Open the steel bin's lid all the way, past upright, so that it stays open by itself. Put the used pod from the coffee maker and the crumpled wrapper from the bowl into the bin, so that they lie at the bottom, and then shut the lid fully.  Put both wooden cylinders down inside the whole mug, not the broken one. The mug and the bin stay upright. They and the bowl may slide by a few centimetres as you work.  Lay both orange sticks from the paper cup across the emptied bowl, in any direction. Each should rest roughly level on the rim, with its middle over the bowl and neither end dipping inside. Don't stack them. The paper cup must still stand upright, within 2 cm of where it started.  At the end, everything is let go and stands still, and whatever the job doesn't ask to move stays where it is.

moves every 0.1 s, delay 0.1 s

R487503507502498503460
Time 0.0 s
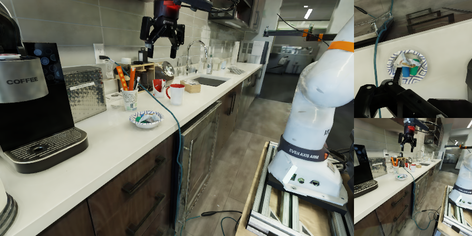C524 R488516393491600504428496431088e611441360

R474507514505497506460
R453513524509494510460
R439519533512491513460
R430523538513489514460
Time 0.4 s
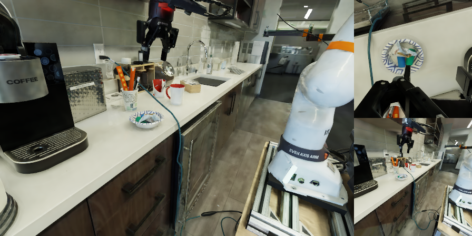C524 R478517397481598510431494428057e606441363

R426524541514489514460
R425524542514488515460
R422521541514488515461
R420519540514488515470
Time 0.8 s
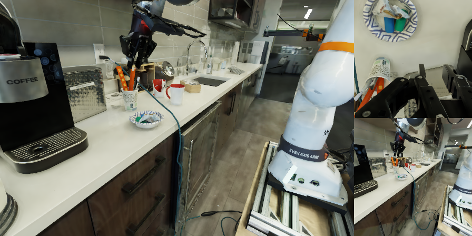C524 R457525409464591520440494421021e594441370

R419518540513489516479
R417518540513490516488
R417519539512490517500
R423517537511491515500
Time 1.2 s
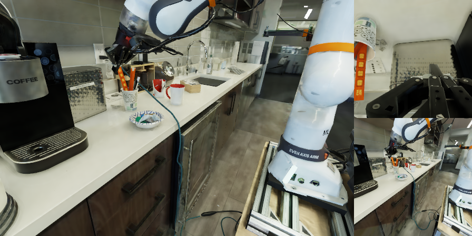C524 R436530420447580528450498414000e579445381

R429516535510492514500
R442512527508494511500
R452507519506495509500
R467502510504497506500
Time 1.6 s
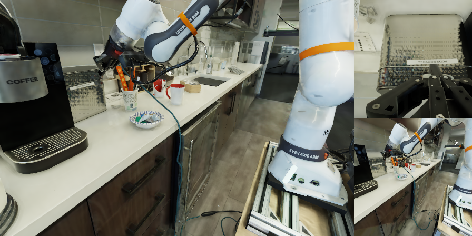C524 R420536429436571530456499410000e566452390

R479497505503498504500
R487495502502499502500
R492494502
R495495502
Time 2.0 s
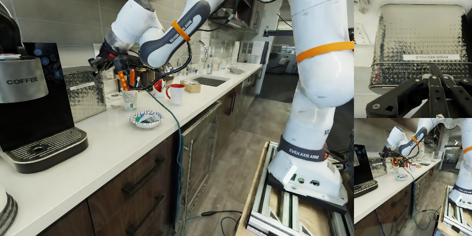C524 R415536430434569530458499409000e562455392

R496497502
R497499501
R498500501
hold
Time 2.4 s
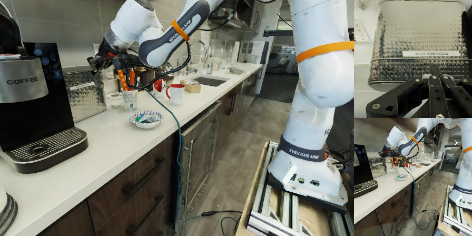C524 R414535430434568530458500409000e562456392

hold
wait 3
R493504504
R485507507500500499500
R478511511
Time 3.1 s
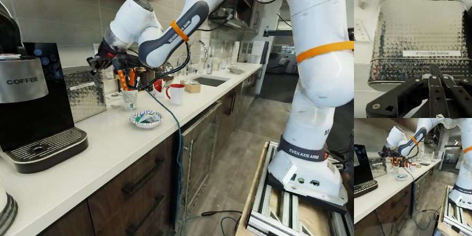C524 R413535431434568531458500409000e560457393

R473514513499500498500
R472515513499500497500
R471515513499500496500
R476510510499500496500
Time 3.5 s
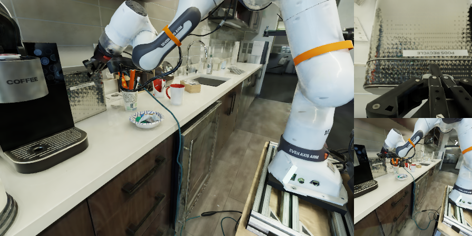C524 R407539434434569531457500410000e555462395

R480505508499500497500
R486499507
R491495506
R494492505
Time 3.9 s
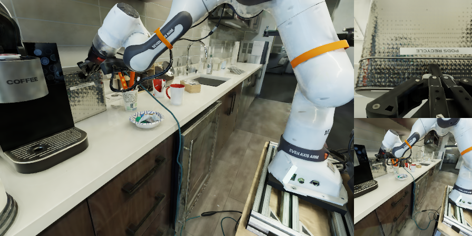C524 R401540436435569531457500410000e551466397

R495491504
R494489505
R494488506
R494487506
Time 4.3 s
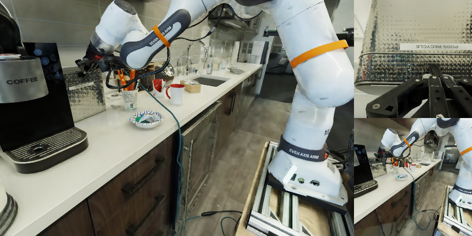C524 R400538436435569531457500410000e551466397

R494487506
R493486506
R493486506
R489479508500499501500
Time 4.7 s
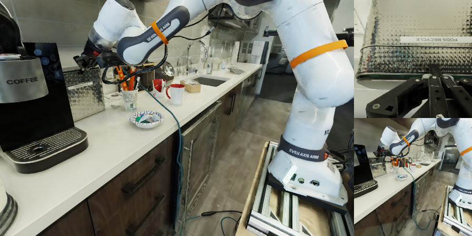C524 R399534437435569532457500410000e551467397

R486474509501499503500
R481471511503499507500
R476469512504499509500
R470472514506498512500
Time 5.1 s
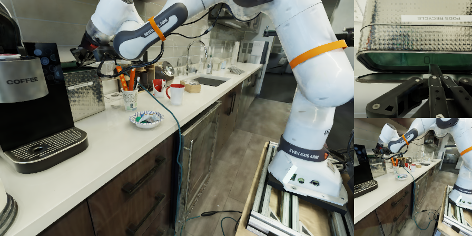C524 R394526439431565533457500410000e549468398

R465475516507499514500
R460483518507499516500
R457488520507499516500
R454496520507499516500
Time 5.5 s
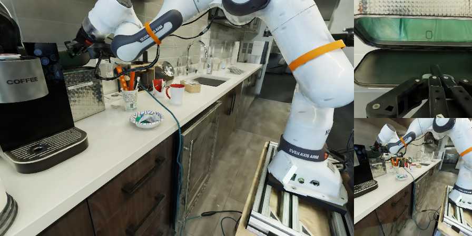C524 R386520443423552537458501409000e544475398

R453501521507500516500
R457504520506500515500
R461505517506500514500
R472502513504499510500
